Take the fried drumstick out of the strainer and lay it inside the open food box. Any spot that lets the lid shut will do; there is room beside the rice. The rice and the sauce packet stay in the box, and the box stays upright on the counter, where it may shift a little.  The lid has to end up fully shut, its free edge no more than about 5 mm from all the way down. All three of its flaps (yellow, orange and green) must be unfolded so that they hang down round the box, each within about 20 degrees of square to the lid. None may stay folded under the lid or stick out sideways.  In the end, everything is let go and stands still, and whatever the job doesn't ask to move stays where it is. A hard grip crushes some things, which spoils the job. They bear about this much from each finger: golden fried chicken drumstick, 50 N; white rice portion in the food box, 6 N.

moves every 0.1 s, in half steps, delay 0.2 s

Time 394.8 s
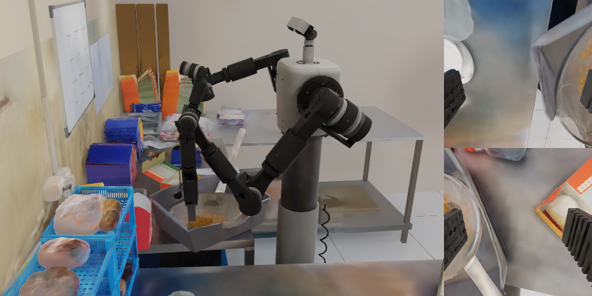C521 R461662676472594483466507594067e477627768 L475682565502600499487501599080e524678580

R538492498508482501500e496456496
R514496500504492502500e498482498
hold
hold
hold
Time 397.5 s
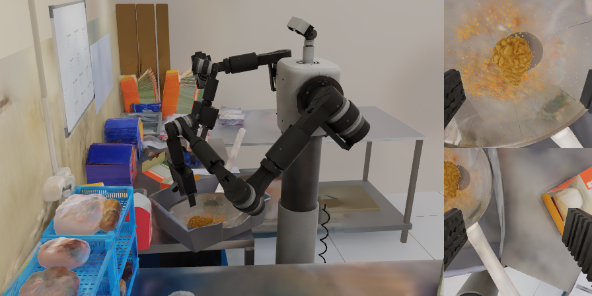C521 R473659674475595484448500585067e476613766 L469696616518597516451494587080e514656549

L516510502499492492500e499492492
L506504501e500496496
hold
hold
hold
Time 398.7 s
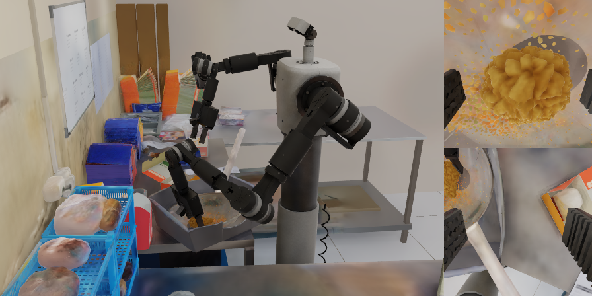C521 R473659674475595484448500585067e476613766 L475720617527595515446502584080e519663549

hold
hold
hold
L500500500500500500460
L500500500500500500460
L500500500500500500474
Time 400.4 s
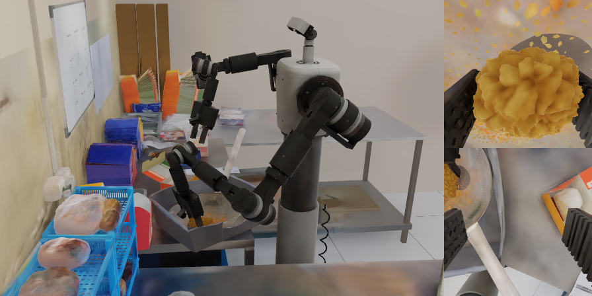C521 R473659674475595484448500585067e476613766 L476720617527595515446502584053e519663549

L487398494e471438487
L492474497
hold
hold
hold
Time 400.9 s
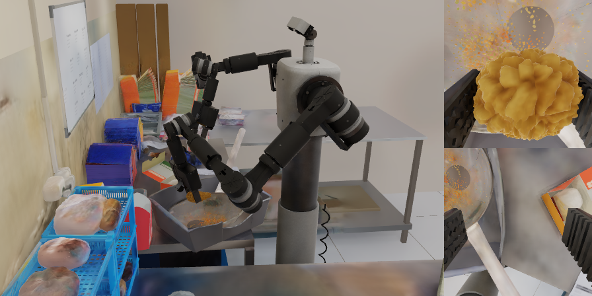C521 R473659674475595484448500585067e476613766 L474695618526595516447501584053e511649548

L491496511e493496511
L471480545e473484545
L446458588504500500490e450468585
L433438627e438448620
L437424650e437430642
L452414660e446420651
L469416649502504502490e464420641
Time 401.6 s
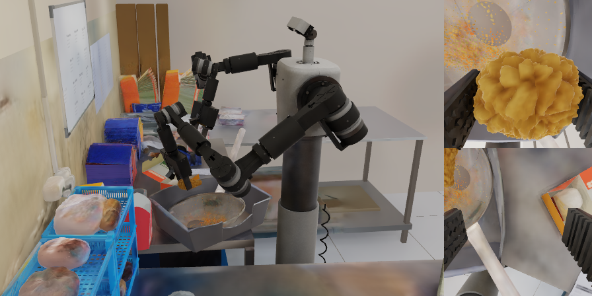C521 R473659674475595484448500585067e476613766 L463687636527595517445501584053e502642565

L486430621500506502490e479430614
L495454576e490452573
L500478534e496480532
L501494510
hold
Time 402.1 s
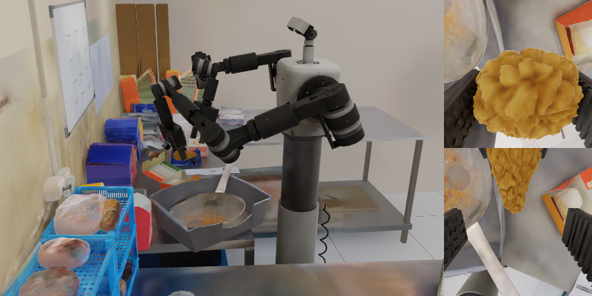C521 R473659674475595484448500585067e476614766 L458671664527595516448500585053e495627593

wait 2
R489518495e502520500
R466562480495500506500e506562499
R455596473493500509500e514594500
R470586480495500506500e514584498
R493544493e508542499
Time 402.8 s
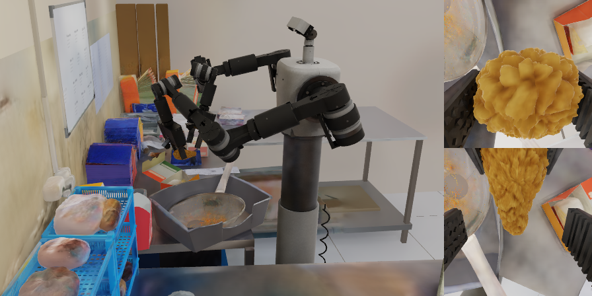C521 R468665671470594482447500585067e476619766 L458671665527595516448500585053e495626593

R500512498
hold
hold
hold
R500500500500500500460
R500500500500500500460
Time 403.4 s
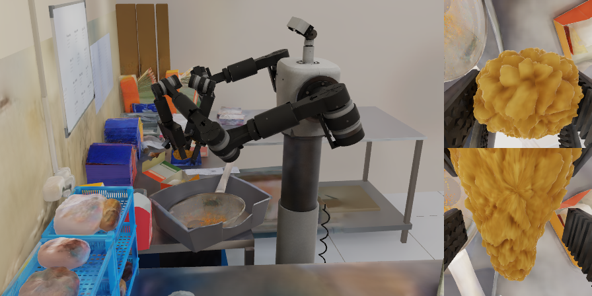C521 R465674670469593481447500585067e478629766 L458671665527595516448500585053e495626593

R500500500500500500472
R500500500500500500487
R500500500500500500489
R500500500500500500490
R500500500500500500490
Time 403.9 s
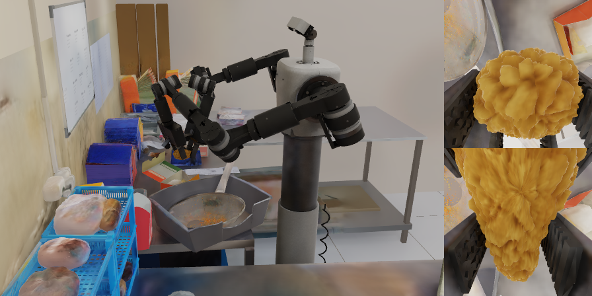C521 R466674669469593480447500585035e478629766 L458671665527595516447500585053e495626594

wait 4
L500500500500500500528
L500500500500500500528
L500500498500500500516
hold
hold
hold
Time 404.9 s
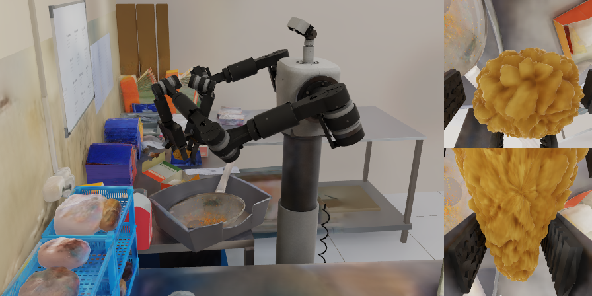C521 R466674669469593480447500585035e478629766 L458671665527595516448500585080e495625593

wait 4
L473472475500498502500e498484500
L429416415500498504500e494452499
L416376376e492428499
L445396401502498498500e494436501
L478450461e498466504
L496488496
hold
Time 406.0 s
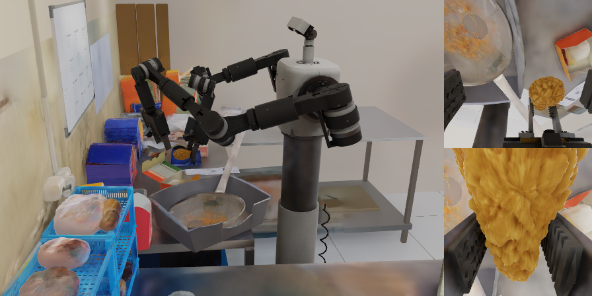C521 R466674669469593480447500585035e478629766 L444651643526595516447500585080e493616592

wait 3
R498504502500504500490e502508498
R489512511496518498490e508534499
R481524524493536493490e518566502
R473540541489554489490e530592503
R469558559489568487490e541612507
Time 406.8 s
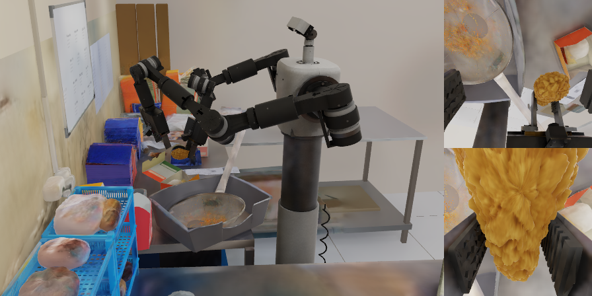C521 R463675671468593482456502590034e480634765 L444651643526595516447500585080e493615593

R471574581492578483490e554622506
R480588600494584481490e565624510
R493598614498588480490e571618512
R509600618504584480490e573604512
R521590611506572483490e567586512
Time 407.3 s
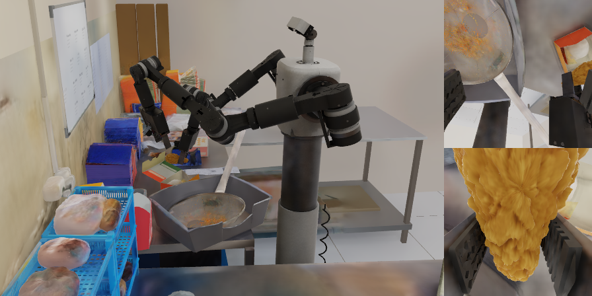C521 R455691691471596498525510596034e491660767 L444651643526595516447500585080e493615593

R526572588506554487490e557566511
R520546555505534491490e536540506
R512520519502512496490e514516502
R504504504
hold
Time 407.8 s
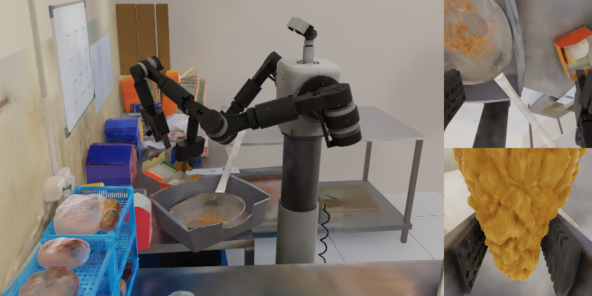C521 R459708713485598514569500572034e505678769 L444651643526595516447500585080e493615593

hold
hold
R498512500
R498524500
R500530502
R502532504
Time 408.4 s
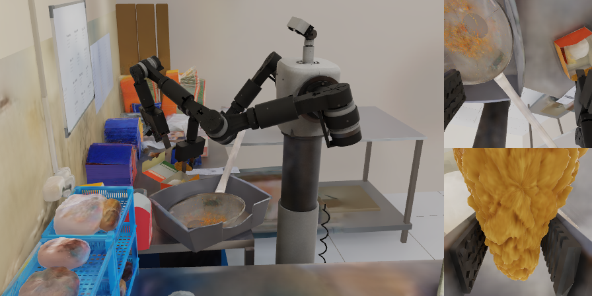C521 R458709713485598514569500572034e505678769 L444651643526595516447500585080e493615593

R502530504
R500530502
R500518500
R504518504
R503524506
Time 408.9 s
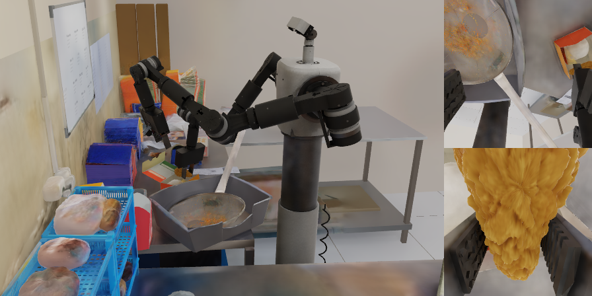C521 R458716713485598514569500572034e508681771 L444651643526595516447500585080e493615593

R503522506
R504520504
R503520506
R504514504500500500514
R502508502
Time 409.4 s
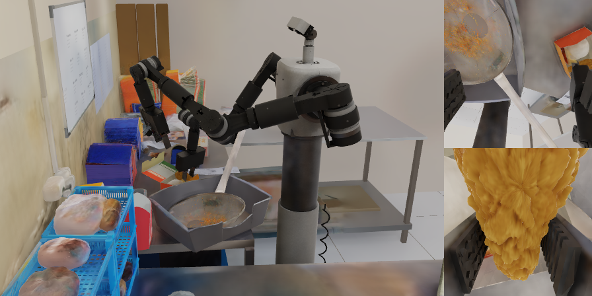C521 R459721714485598514569500572034e510683772 L444651643526595516447500585080e493615593

R504504504500502500506
R503502506
R502498504
R500494500
R500484500
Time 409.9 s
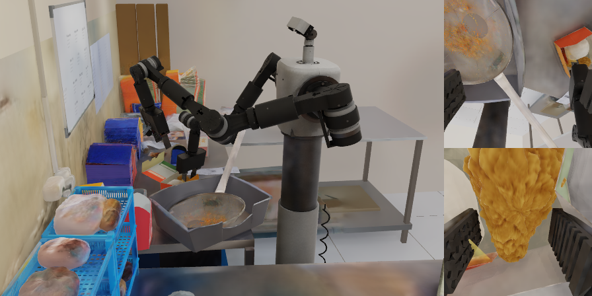C521 R459723715485598515570500572047e510684773 L444651643526595516447500585080e493615593

R500474500
R498470500
R498470500
R498472498
R498472498500500500510
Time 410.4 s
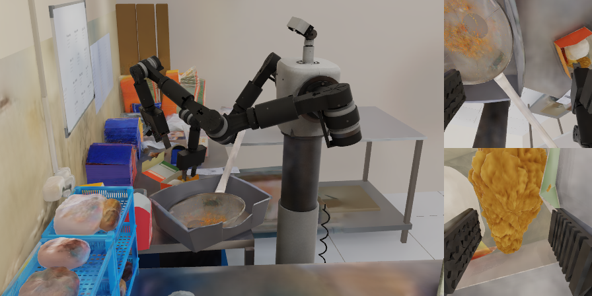C521 R460719716485598515570499571047e509682773 L444651643526595516447500585080e493615593

R498470498500498500510
R498468498
R498470500
R498474500
R498486500
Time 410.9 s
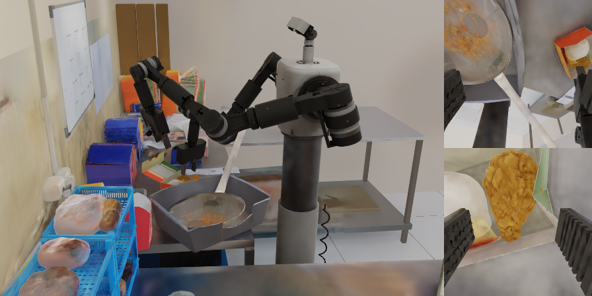C521 R459711716485598515570499572057e506680772 L444651643526595516447500585080e493615593

R500496498
hold
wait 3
R488498497e494494495
R459498487502494500500e479478490
R424494475502486500500e462458480
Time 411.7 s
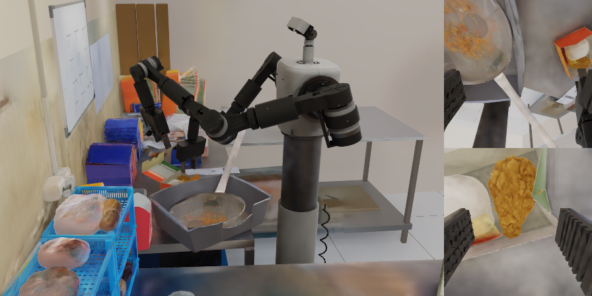C521 R459709716485598515570499572057e504678771 L444651643526595516447500585080e493615593

R397488470504480502500e451440474
R385484469504478502500e445426470
R386480473504480502500e447422468
R400478480504482502500e455424471
R421478487504486502500e465436476
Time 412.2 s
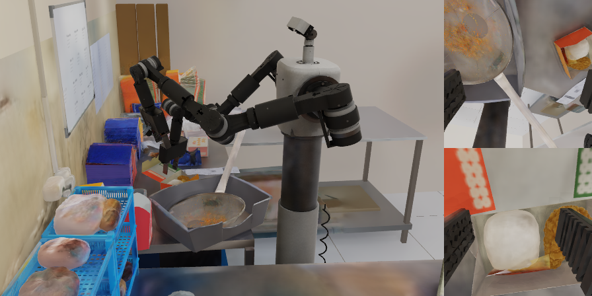C521 R436707710482597515557498582057e495666766 L444651643526595516447500585080e493615593

R450484494504492500500e480458484
R480492498e491482491
R496496498
hold
hold
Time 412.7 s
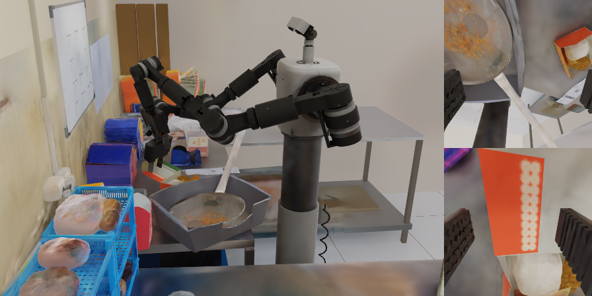C521 R423704707480597515549497587057e489655761 L444651643526595516447500585080e493615593

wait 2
R498510502
R494520501498498500500
R494522501
R496520504
R498518504500498498500
R498516502
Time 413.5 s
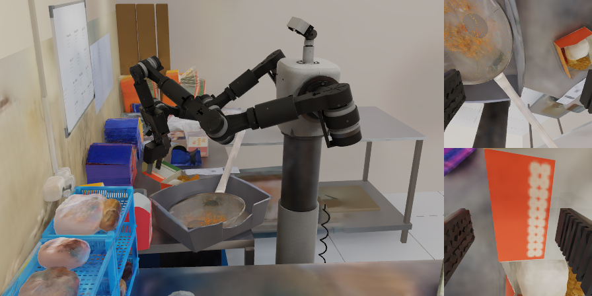C521 R421707706479597514548498587057e489655761 L444651643526595516447500585080e493615593

R496514502
R498510502
R498510502
R498512502
R500510500
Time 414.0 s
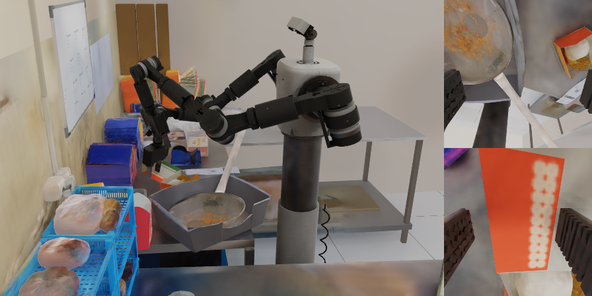C521 R420710707480597514548497588057e489656761 L444651643526595516447500585080e493615593

R500508502
R500506502
R500504502
R500502500500498498492
R500502500500498498492
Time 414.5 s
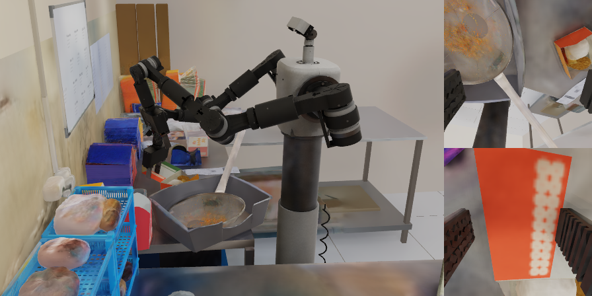C521 R420712707480597514548497588057e490656761 L444651643526595516447500585080e493615593

R500500500500500500495
hold
hold
hold
R500500500500500500492
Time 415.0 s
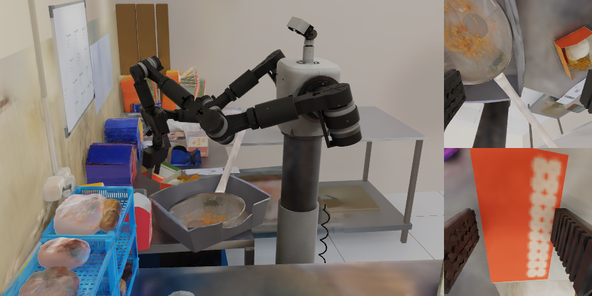C521 R420712708480597514547497588051e490656761 L444651643526595516447500585080e493615593

R500500500500500500492
hold
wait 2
R500500500500500500507
R502494498510502503500
R502490498519504506500
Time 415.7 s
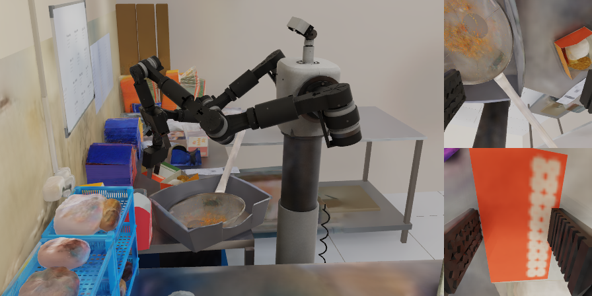C521 R420712707480597514547497588046e489656760 L444651643526595516447500585080e493615593

R503488492524506503500
R503488490526508499500
R503486488525508497500
R505486489523508495500
R503490490513504495524
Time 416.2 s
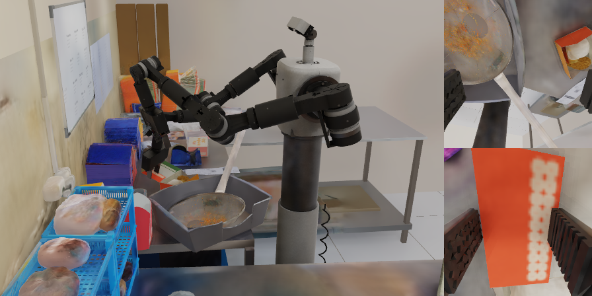C521 R420711708480592533552481583046e489648751 L444651643526595516447500585080e493615593

R503492490502502498524e498470480
R500496496500500500512
R498496502
hold
hold
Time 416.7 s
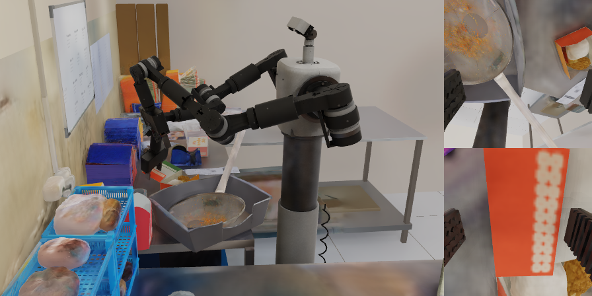C521 R421710706484590541554473580070e489639742 L444651643526595516447500585080e493615593

R500504502490498497500
R498506502482496496500
R495508509480496496500
R497508510480494496500
R497510510475492505500
R497510508470492515500
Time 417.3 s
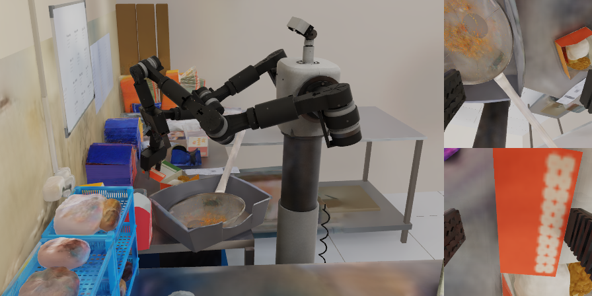C521 R420710705484594529550483585070e488645750 L444651643526595516447500585080e493615593

R496512504481496510500
R494510497494498503500
R493502487
R494498485
R498486484
